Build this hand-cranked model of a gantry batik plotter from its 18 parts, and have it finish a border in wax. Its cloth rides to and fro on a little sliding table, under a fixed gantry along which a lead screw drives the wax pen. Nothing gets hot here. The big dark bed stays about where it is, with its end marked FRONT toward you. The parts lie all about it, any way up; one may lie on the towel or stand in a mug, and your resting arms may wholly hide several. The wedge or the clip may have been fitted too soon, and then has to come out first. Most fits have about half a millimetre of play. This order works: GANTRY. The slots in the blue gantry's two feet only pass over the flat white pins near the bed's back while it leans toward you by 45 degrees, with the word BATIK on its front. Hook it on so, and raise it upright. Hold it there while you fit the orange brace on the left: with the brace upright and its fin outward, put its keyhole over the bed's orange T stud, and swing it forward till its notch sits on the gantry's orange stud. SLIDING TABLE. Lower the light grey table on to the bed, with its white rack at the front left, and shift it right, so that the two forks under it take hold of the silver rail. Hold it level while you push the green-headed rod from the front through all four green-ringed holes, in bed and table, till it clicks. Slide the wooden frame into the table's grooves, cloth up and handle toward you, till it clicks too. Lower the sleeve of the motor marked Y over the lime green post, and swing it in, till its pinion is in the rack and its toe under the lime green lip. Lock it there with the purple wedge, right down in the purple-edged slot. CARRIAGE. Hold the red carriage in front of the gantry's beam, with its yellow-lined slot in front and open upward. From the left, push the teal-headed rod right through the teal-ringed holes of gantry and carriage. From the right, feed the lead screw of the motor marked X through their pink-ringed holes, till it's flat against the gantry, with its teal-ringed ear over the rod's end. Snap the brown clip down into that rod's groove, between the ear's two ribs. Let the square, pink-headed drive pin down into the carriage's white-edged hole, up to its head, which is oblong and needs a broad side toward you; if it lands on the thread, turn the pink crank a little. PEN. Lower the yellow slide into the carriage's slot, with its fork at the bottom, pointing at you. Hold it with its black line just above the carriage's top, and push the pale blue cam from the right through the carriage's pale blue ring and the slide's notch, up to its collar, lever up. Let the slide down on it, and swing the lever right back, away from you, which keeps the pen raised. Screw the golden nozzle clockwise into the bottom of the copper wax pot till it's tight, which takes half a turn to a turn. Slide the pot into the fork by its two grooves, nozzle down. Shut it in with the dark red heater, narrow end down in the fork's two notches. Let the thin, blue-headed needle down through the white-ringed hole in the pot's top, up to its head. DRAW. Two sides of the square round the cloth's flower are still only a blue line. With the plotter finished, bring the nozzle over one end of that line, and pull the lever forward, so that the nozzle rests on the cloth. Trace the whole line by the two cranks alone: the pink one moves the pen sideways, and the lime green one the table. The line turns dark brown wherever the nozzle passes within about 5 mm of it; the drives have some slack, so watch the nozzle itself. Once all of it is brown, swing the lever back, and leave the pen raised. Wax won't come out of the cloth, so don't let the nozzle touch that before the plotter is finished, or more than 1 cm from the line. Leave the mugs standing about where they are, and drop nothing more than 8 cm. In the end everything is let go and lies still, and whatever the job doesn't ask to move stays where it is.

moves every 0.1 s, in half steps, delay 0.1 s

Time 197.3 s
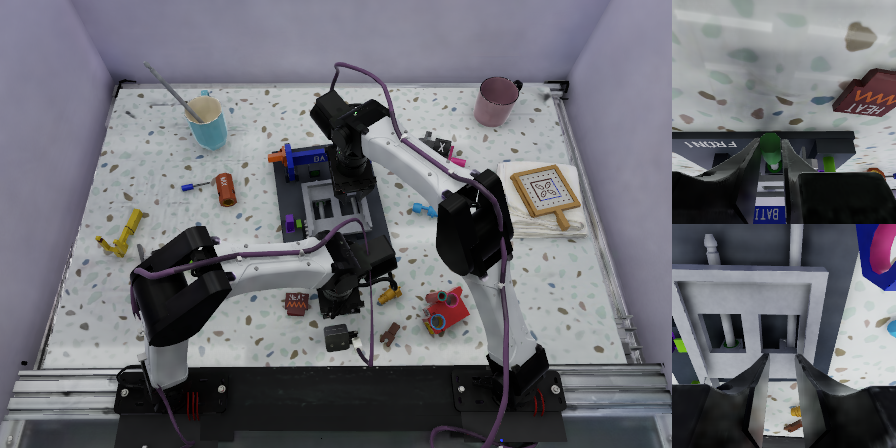C561 R510715387496597523598499520026 L499731348499598521401502485018

R552480490499494508500 L507500540
R554484495500494509500 L507500538
R552484501502494510500 L506500535506500501490
R554488495500492509500 L508500532
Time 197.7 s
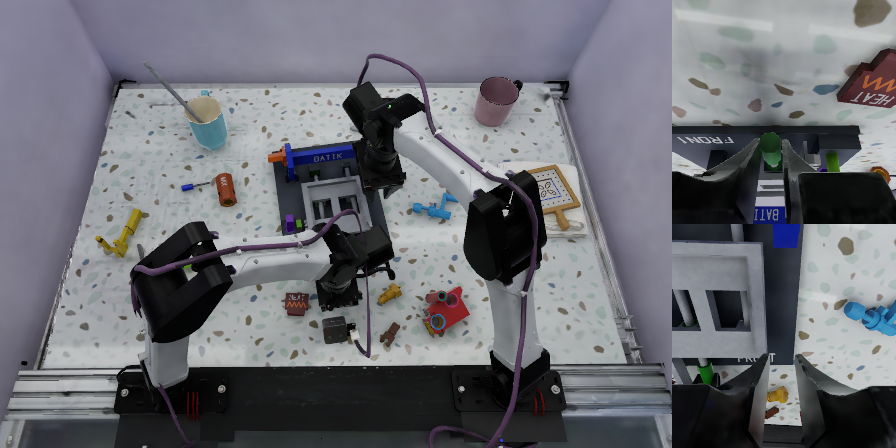C561 R524712385497598521598498521026 L498731351499598520401502486018

R556490496500492509500 L508500527
R557490499502492510500 L509500524
R557492499502492510500 L509500519
R557494499500492509500 L510500517
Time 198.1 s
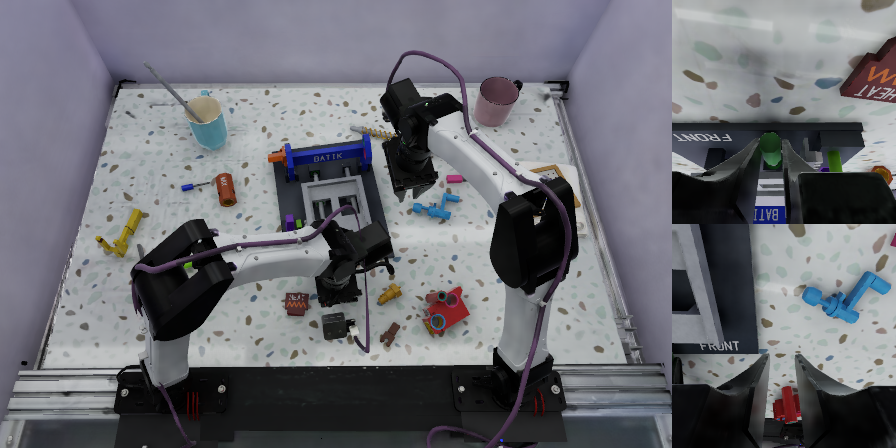C561 R538710383497598521598498522026 L498731352499598521401502486018

R557494499500492509500 L510500517
R557498499500490509500 L510500517
R559500495499490508500 L509500515
R558500492497490507500 L509498510
